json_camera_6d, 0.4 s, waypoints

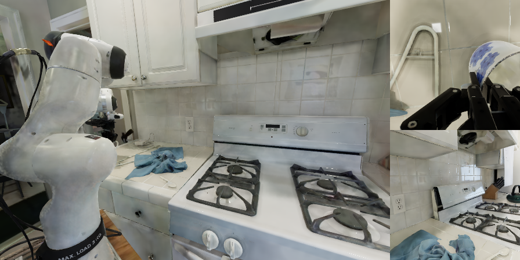R -527 99 988, -2 98 22, -87 -12 47, 5. Camera 396, -4 -97 -22
{"arm": {"position": [-0.527, 0.099, 0.988], "rotation": [-0.485, 0.182, -0.855, -0.874, -0.119, 0.471], "gripper": 0.005}}

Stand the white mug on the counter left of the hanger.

{"arm": {"position": [-0.533, 0.096, 0.999], "rotation": [-0.483, 0.217, -0.848, -0.875, -0.146, 0.461], "gripper": 0.000}}
